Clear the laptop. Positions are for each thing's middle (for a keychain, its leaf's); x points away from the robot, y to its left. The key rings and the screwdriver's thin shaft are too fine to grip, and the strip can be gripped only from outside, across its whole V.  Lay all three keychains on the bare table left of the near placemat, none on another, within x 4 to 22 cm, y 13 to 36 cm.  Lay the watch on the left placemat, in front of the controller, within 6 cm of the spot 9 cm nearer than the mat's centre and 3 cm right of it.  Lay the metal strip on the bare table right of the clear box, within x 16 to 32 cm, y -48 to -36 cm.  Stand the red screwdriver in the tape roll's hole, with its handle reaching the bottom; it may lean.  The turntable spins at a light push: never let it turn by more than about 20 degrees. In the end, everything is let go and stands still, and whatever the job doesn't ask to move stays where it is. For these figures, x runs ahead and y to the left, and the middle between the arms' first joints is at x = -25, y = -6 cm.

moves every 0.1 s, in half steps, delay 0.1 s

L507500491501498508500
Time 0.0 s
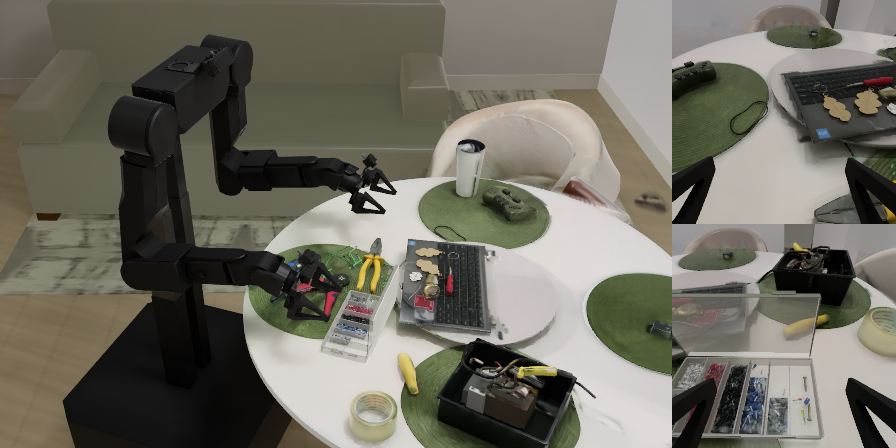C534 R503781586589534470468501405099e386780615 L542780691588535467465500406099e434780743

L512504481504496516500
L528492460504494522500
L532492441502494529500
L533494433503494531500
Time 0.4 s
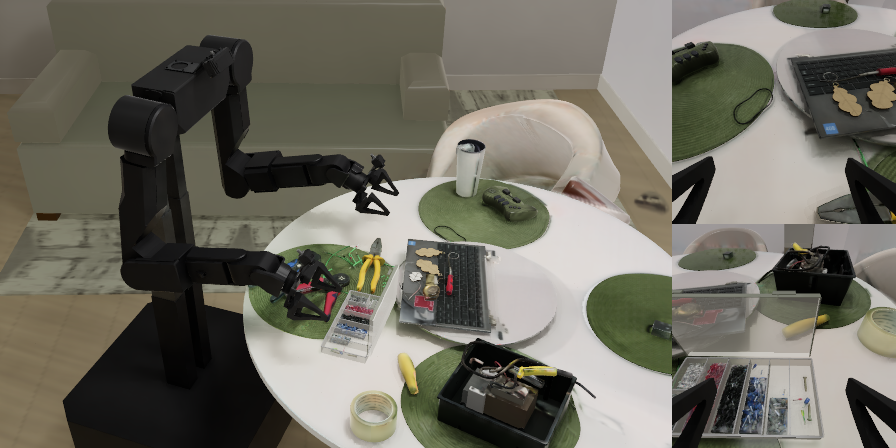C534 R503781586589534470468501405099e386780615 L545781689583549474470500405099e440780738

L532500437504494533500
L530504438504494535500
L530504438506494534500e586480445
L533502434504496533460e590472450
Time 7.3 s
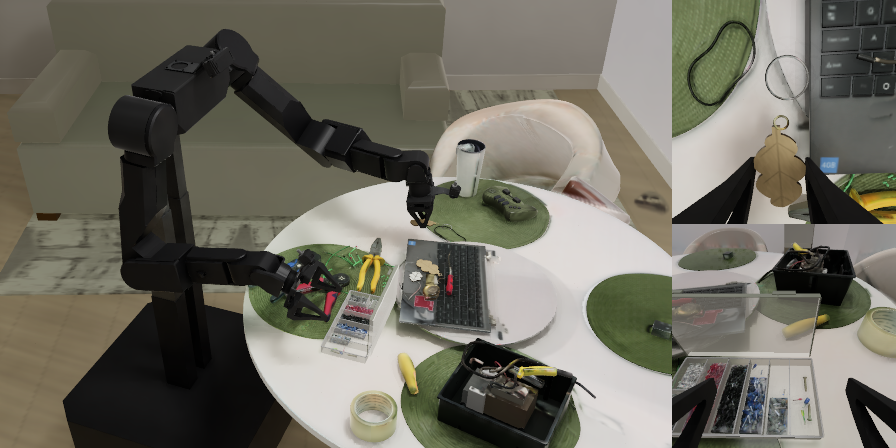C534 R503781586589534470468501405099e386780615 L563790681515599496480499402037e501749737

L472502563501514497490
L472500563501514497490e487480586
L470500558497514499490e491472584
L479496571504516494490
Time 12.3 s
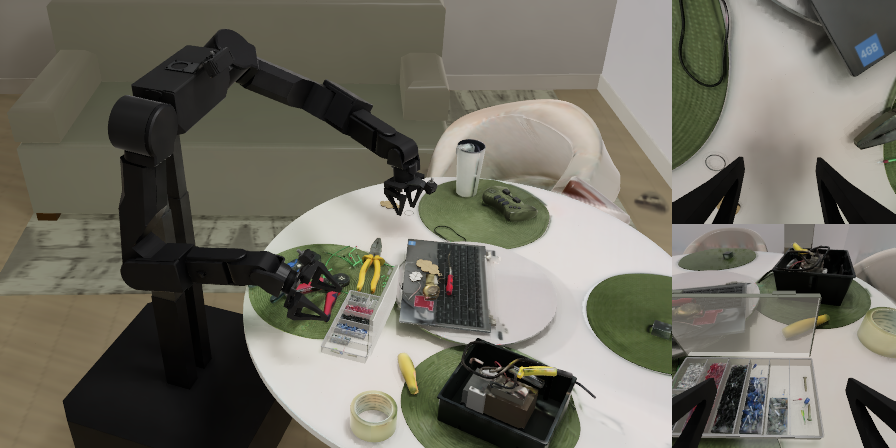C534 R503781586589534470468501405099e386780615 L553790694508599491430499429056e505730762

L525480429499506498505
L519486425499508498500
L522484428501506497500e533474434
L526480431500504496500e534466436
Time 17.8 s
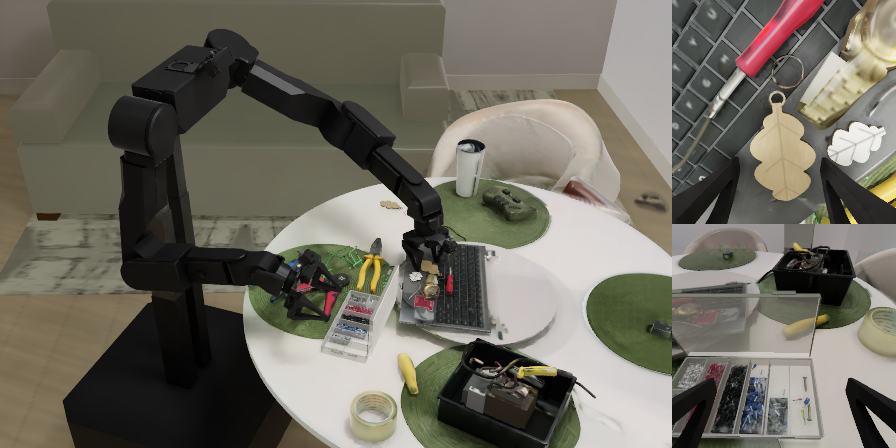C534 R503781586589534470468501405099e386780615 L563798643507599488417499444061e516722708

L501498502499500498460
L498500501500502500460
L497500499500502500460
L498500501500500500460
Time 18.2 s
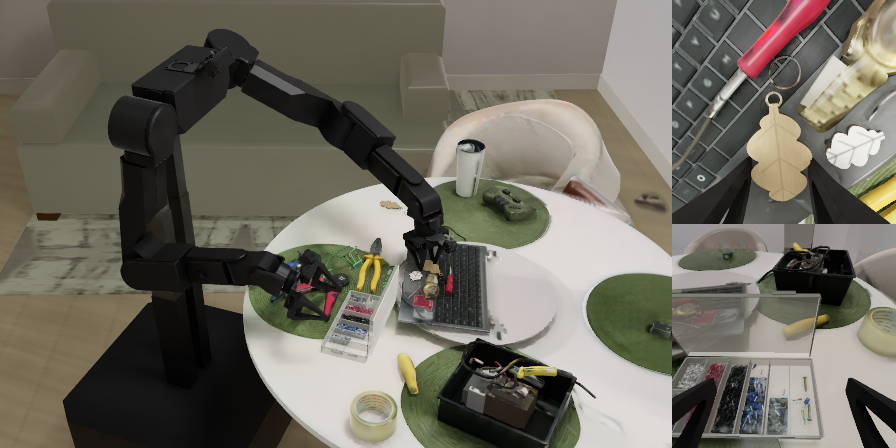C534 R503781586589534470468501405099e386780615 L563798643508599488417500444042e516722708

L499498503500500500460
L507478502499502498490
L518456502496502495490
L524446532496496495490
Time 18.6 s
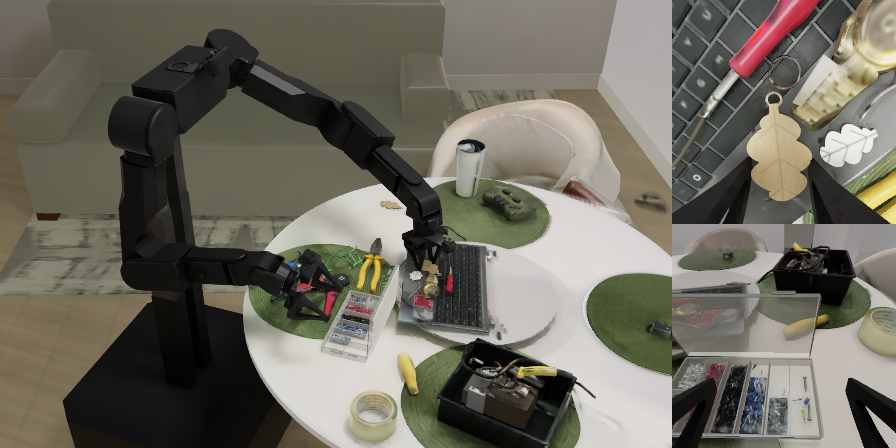C534 R503781586589534470468501405099e386780615 L562797642508599488417500445042e517722710

L528440558498492494490
L528440564495492493490
L516454560494494496490
L499468556495494498490
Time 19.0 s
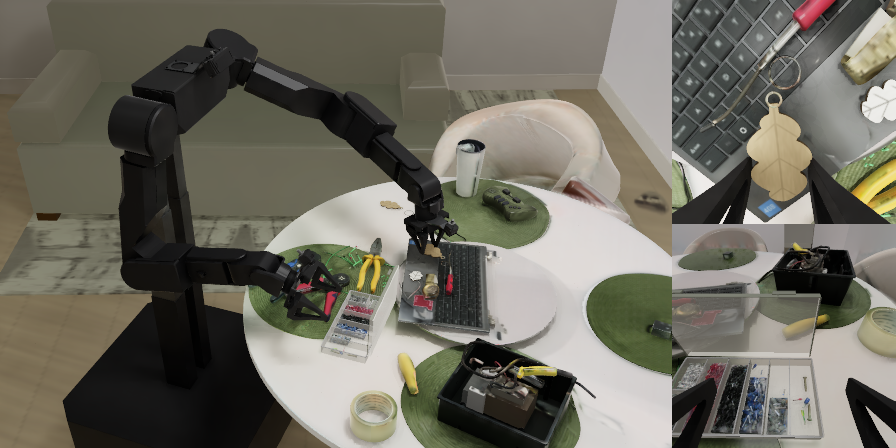C534 R503781586589534470468501405099e386780615 L565792655510599490419503441042e518721722

L492480560496494500490
L491492540496496501490
L489500545496494501490
L484494550496492501490
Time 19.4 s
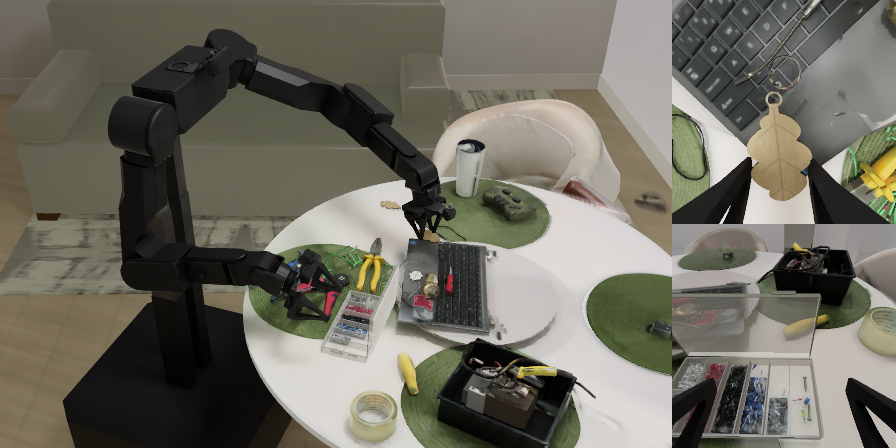C534 R503781586589534470468501405099e386780615 L564790666512599490422503438042e518720735

L480494567496492501490
L480498578496490501490
L472498570496490501490
L464496558496492501490
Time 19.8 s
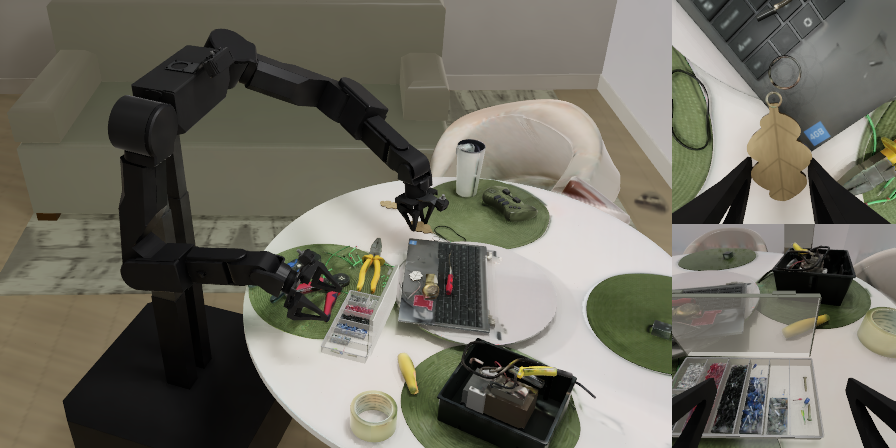C534 R503781586589534470468501405099e386780615 L560791679511599491426502433042e515722747

L477492530
L478492532496496500490
L472492540496494500490
L459498562498492501490
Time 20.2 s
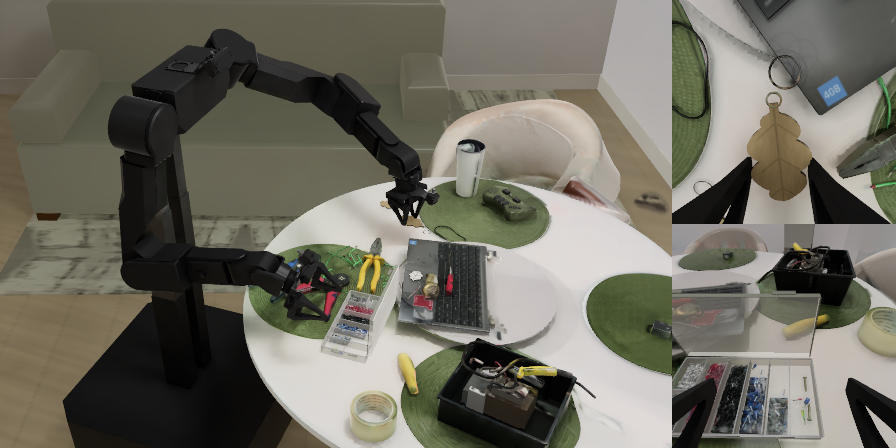C534 R503781586589534470468501405099e386780615 L554792687511599490428501431042e511723757

L476498545498494501490
L476494534496496500490
L473492536495494498490
L457500556498492501490e470486558
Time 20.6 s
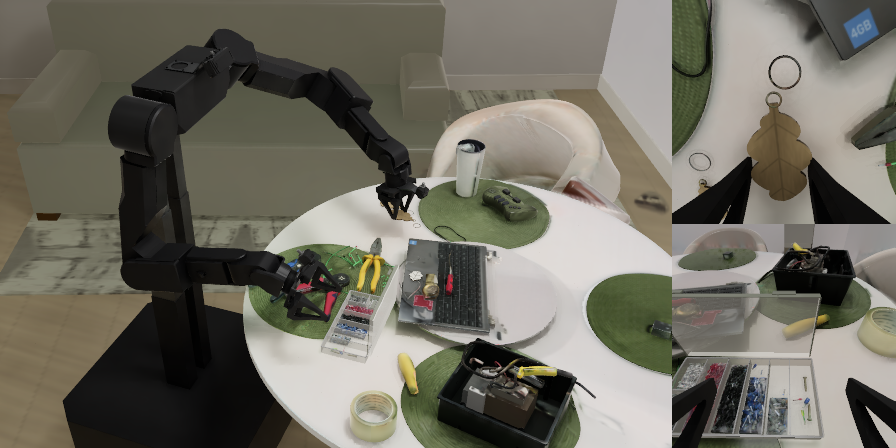C534 R503781586589534470468501405099e386780615 L547794696512599490431501428042e507722766

L475500548501492502490
L480504539500496500490
L471516538496494500490
L458526554499492503490
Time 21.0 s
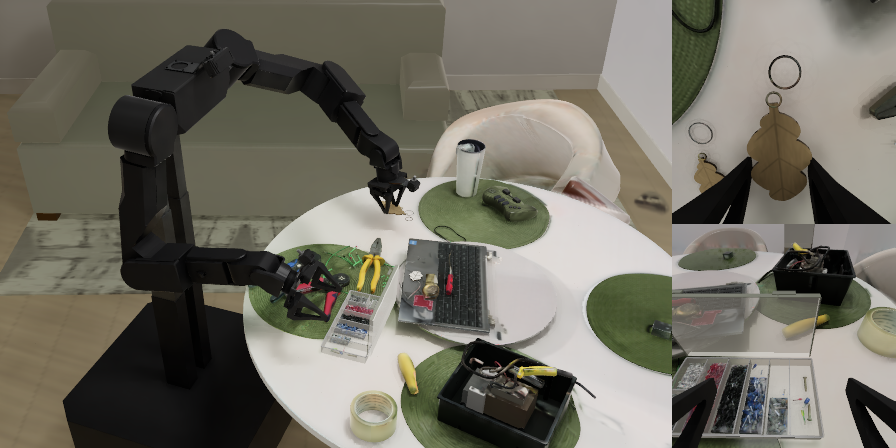C534 R503781586589534470468501405099e386780615 L542795705512599490434501425042e502721774

L476516549503492503490
L495512521
L500518506497496499490
L499526513498494501490
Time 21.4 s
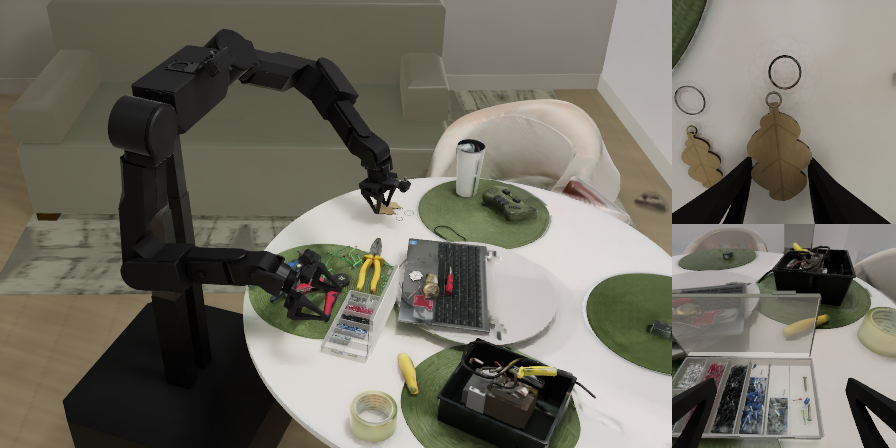C534 R503781586589534470468501405099e386780615 L537800712512599491436501423042e498721779

L497528516499494503490
L504522516500494500490
L507516512500494500490
L507514512
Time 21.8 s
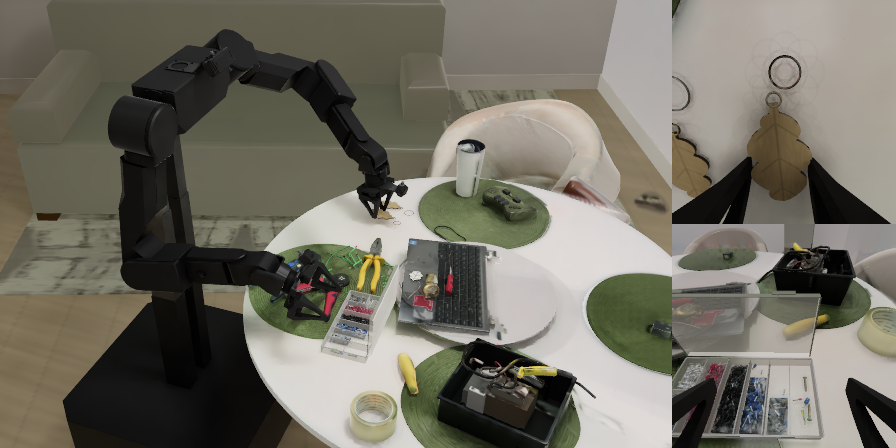C534 R503781586589534470468501405099e386780615 L536805714511599491438500422042e497723779

L508512510
L505512509500494500490
L507510506
L505508502
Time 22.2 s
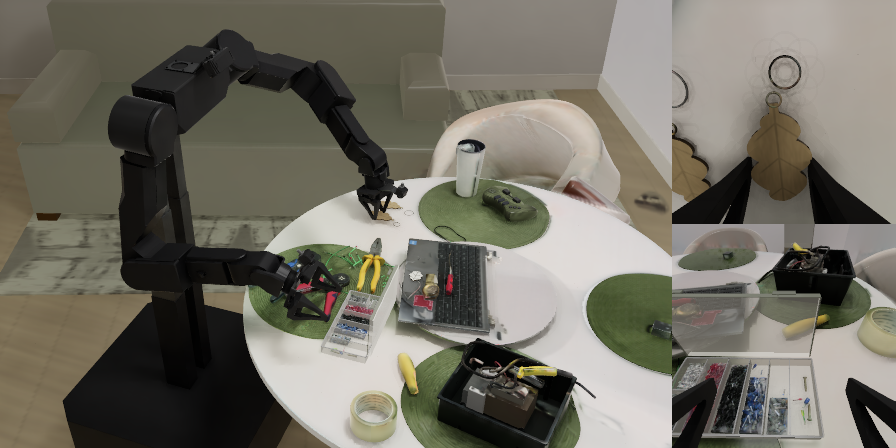C534 R503781586589534470468501405099e386780615 L536808716512599491439500421042e496724780

L508506499
L508504497500498500519
L505504496500498500519
L505502496500498500517
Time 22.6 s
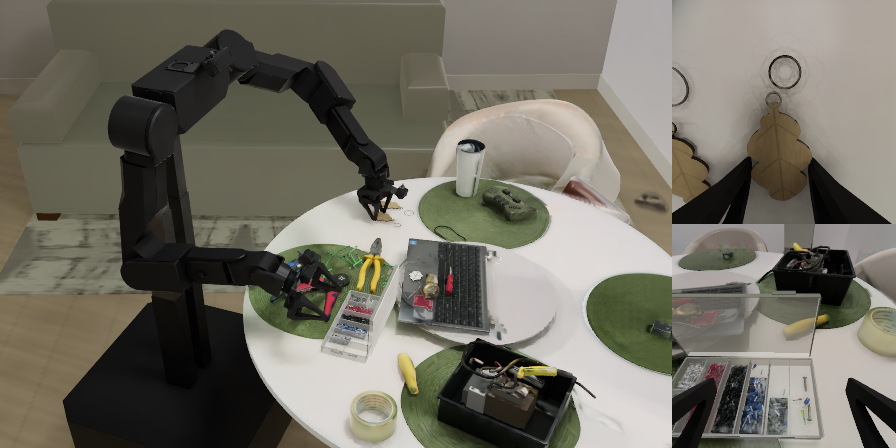C534 R503781586589534470468501405099e386780615 L536808716512599491439500420050e496724780

L503502497
L503502497
L503502497
L504502499
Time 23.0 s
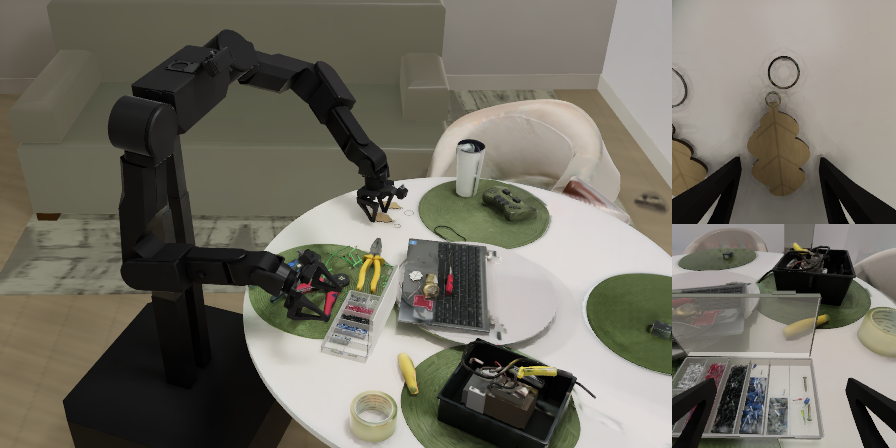C534 R503781586589534470468501405099e386780615 L536809716512599491439500420059e496724779

hold
hold
hold
hold
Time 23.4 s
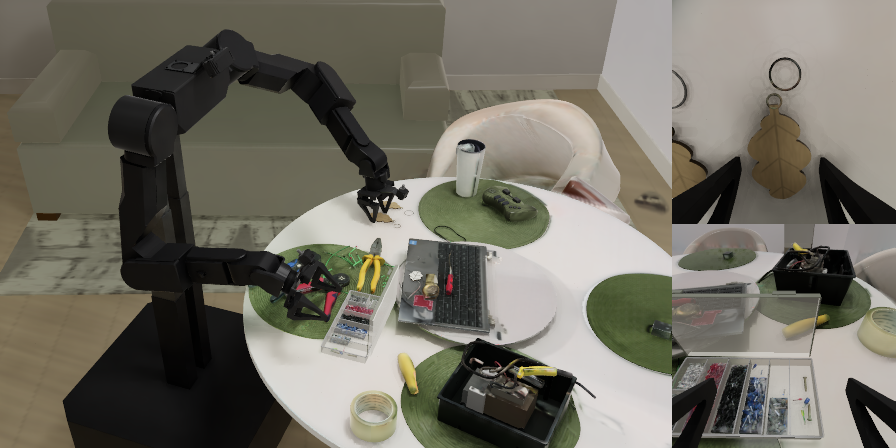C534 R503781586589534470468501405099e386780615 L536809716512599491440500420059e497724779

L510474492500502500500
L517452487500506500500
L536414465497512497500
L549384448496514495500
L547404431493512492500
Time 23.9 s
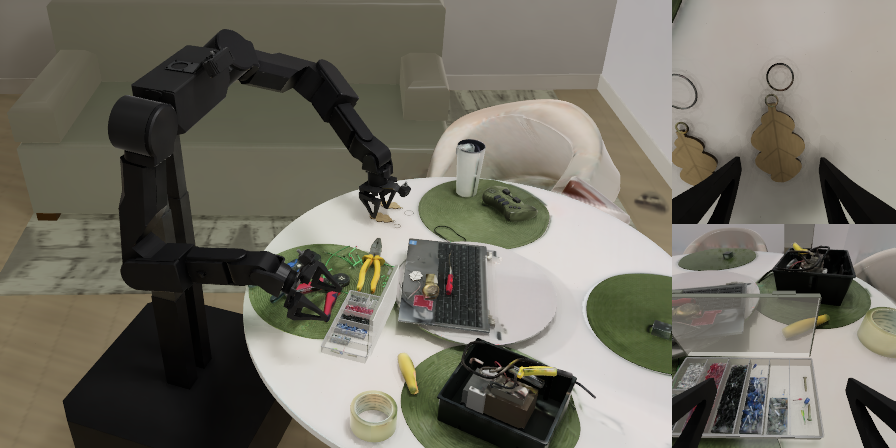C534 R503781586589534470468501405099e386780615 L538802714507600494437500423059e499722778

L534436419493512494500
L517462413496514500500
L517472443497510497500
L524478455500506496500
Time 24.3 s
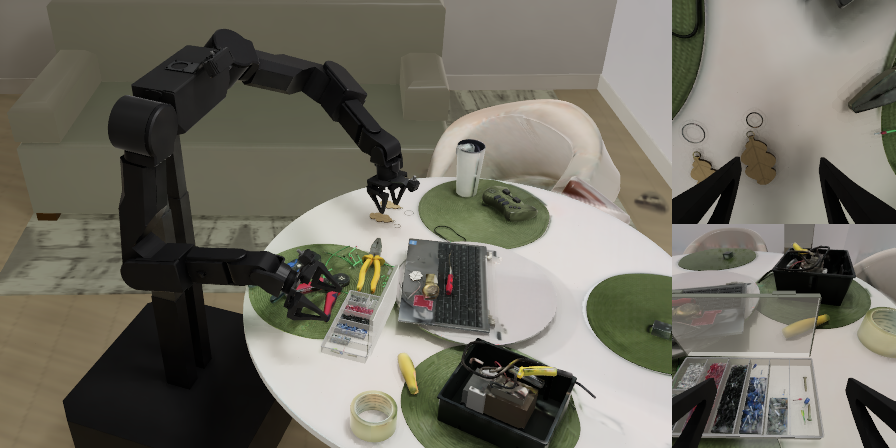C534 R503781586589534470468501405099e386780615 L542791699508599490430498428059e504720771

L521488452503506497500
L521486424499508496500
L515484437497508497500
L520484450500506496493
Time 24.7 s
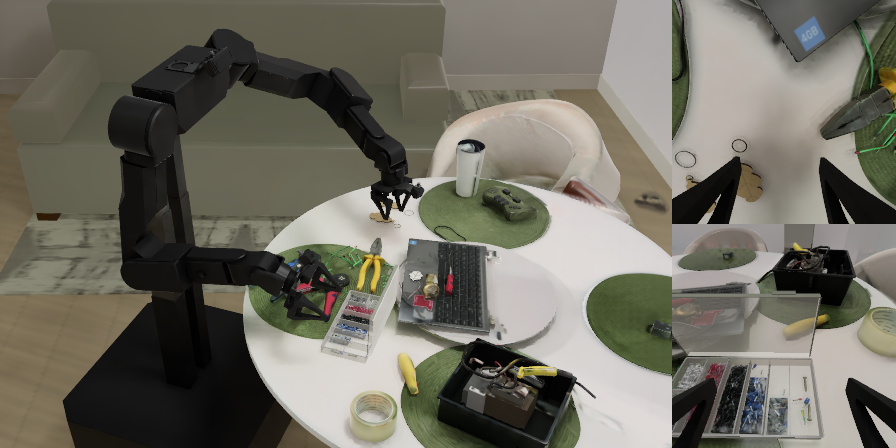C534 R503781586589534470468501405099e386780615 L544789688507599489427498431059e509722762

L523488453503504497493
L525484429501508497495
L517484441499508498500e527480447
L519486448500506496500e524476451
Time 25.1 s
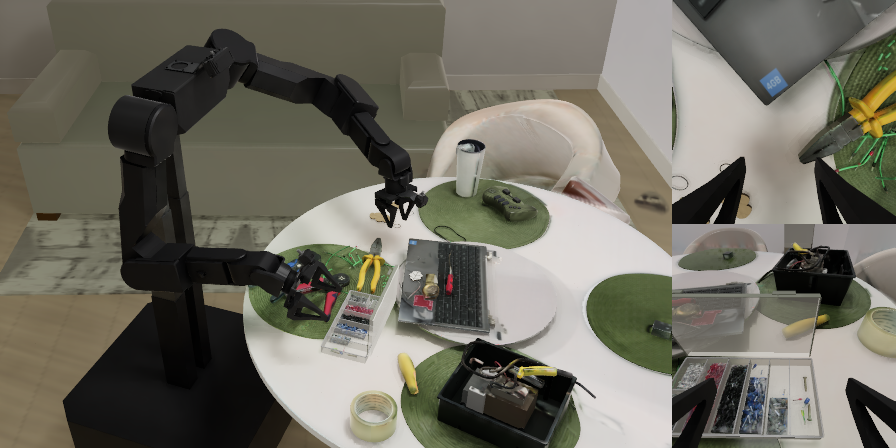C534 R503781586589534470468501405099e386780615 L546789677506599489424498435052e513723752

L525486452503504497500
L526486433501506497500
L515484441499508496500
L517484449500506496500
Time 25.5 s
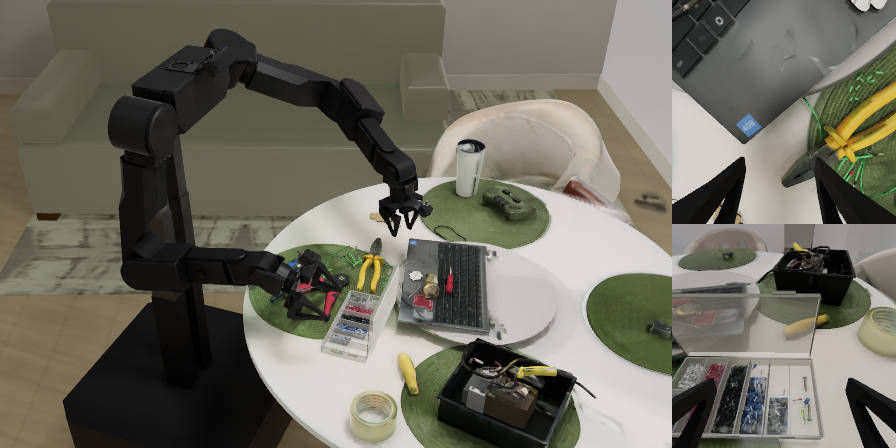C534 R503781586589534470468501405099e386780615 L548788665506599488421497438052e516721741

L523486451503506497500e517474443
L528484432503506497500e517470425
L519478442500506496500
L519488448499504496500
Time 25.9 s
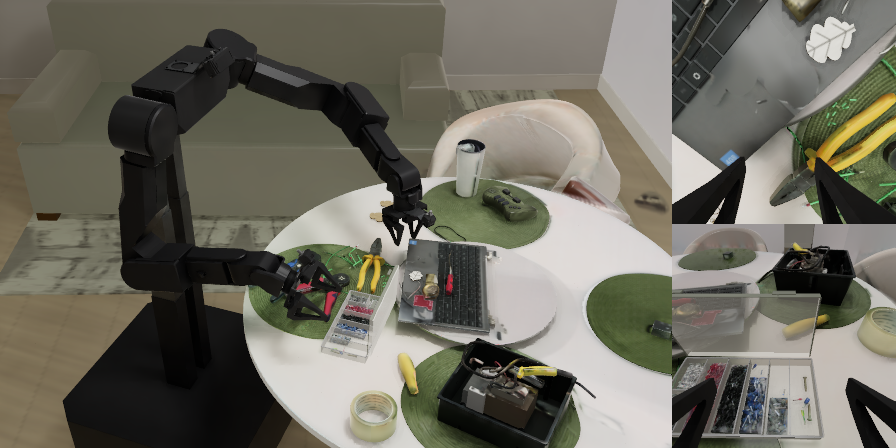C534 R503781586589534470468501405099e386780615 L550787654506599489418498442052e519719730

L523500451501504497500
L531500444503504497500
L520488444500506496500
L520496463500502496500
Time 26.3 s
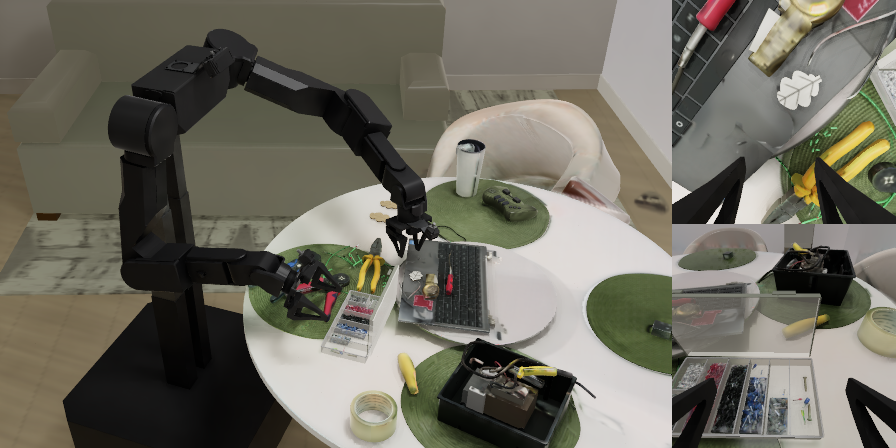C534 R503781586589534470468501405099e386780615 L551788643505599489416498446052e519718718

L525510480501502497500
L526516488e499486462
L517510481501502497500e499486462
L515500484502506495500
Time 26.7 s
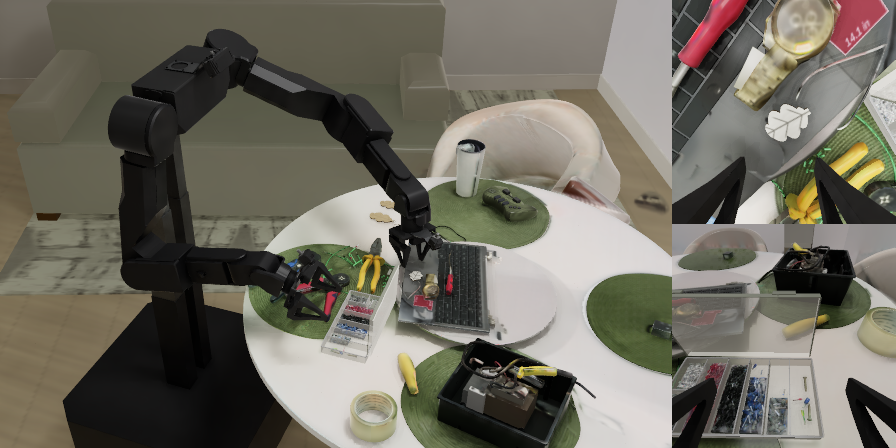C534 R503781586589534470468501405099e386780615 L553792638504599488415497447052e518718710

L519494487
L518496491
L518496491
L515496488501502497500
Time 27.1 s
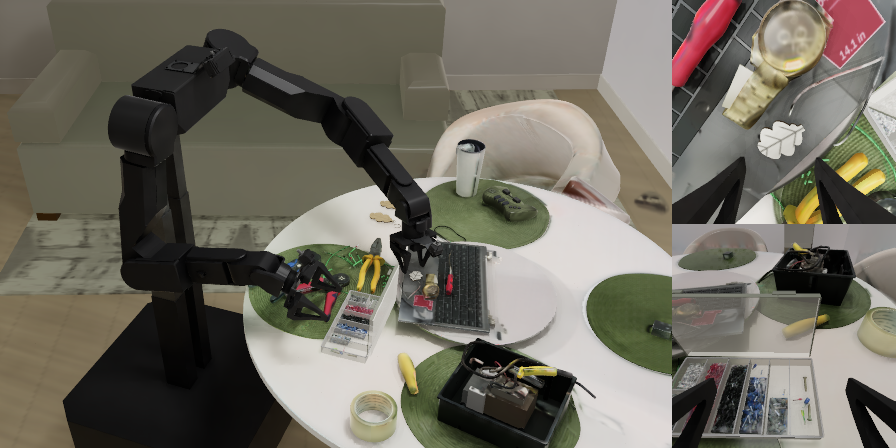C534 R503781586589534470468501405099e386780615 L553794635504599489414497449052e517718705

L515496488
L514494493
L515490499
L513488501
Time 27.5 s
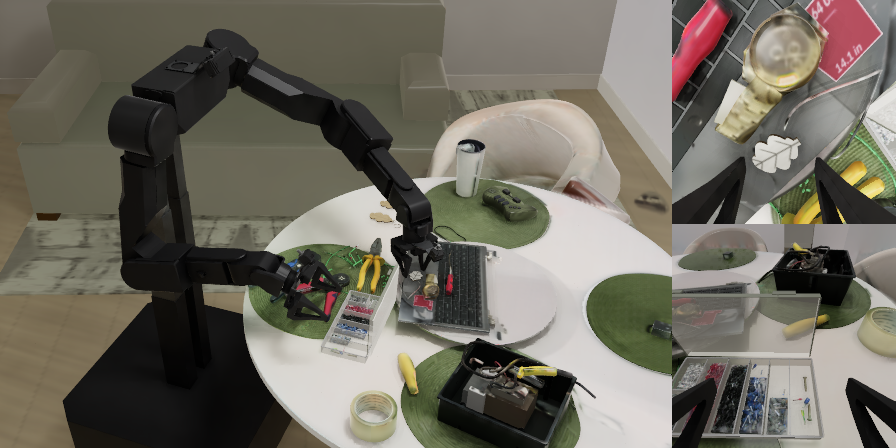C534 R503781586589534470468501405099e386780615 L554795633503599489414497449052e516718702

L511488500
L511486500
L511486500
L510488498
L506492500
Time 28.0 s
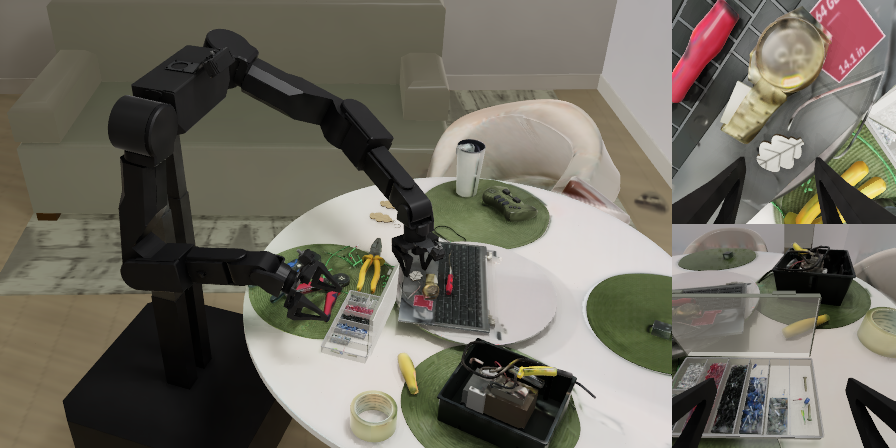C534 R503781586589534470468501405099e386780615 L554794633504599489414498449052e516717702

hold
hold
hold
L497508503499508498500
L495514504499512498500
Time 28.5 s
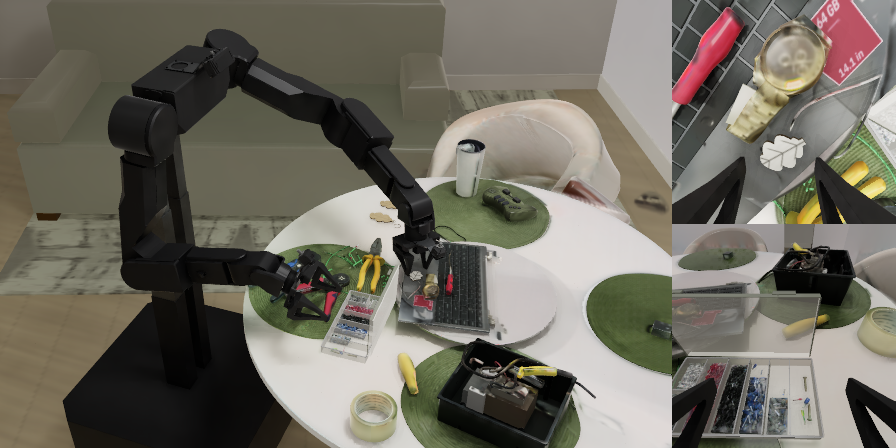C534 R503781586589534470468501405099e386780615 L555794632505599489413499450052e516717701

L492518507500512500500
L495516510500506500500
L500518511
L504522511
